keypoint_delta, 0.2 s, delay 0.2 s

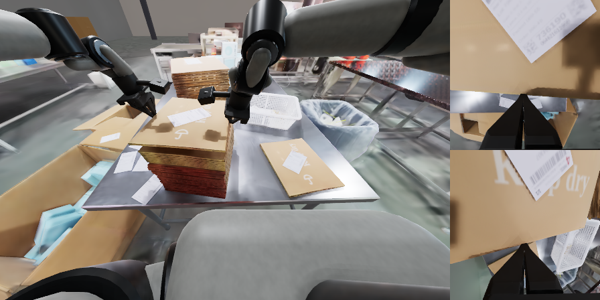R 24 241 367, -15 92 36, 10 -34 93, 0. L -251 236 394, 20 98 8, -9 10 -99, 0. Base. Camera 499, 0 72 69, 100 0 0

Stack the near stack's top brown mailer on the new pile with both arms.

R554500508495500498494500498 L551500499500499503498499503 B500500501
